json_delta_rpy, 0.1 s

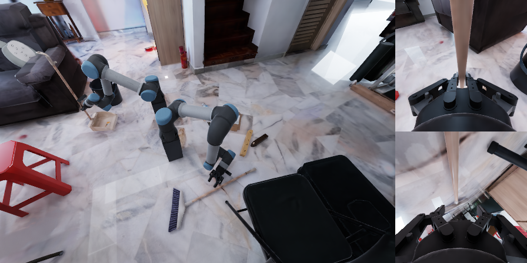R 201 -675 92, -79 -45 -43, 12 -79 60, 85. L -721 423 268, -68 41 -60, 56 83 -7, 16. Camera -18 -997 1227, 21 59 -78, 93 -36 -2

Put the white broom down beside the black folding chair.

{"left": {"position": {"x": -0.1, "y": 0.0, "z": -4.6}, "rotation": {"roll": -0.2, "pitch": -0.5, "yaw": 0.3}, "grip": 0.00}}
